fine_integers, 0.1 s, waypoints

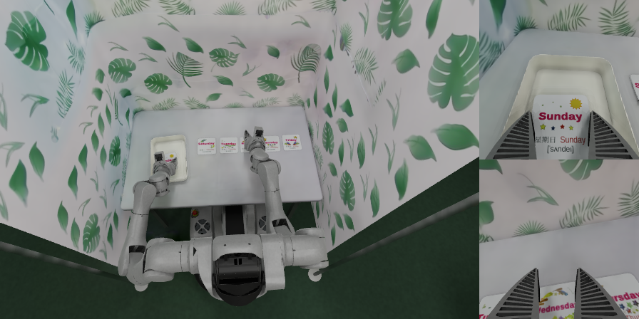R 682 -114 77, 81 0 -58, -10 -98 -14, 60. L 553 338 43, 69 11 -72, 16 -99 0, 88. Camera -145 5 1351, 47 -3 -88, -5 -100 1
68243,-11368,7659,-27126,2361,-13912,6018,55272,33825,4286,-28454,-2363,-11558,8824

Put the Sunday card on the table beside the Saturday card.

68215,-11309,7618,-27108,2361,-13904,6032,55934,32719,7653,-27970,-2296,-12551,8580
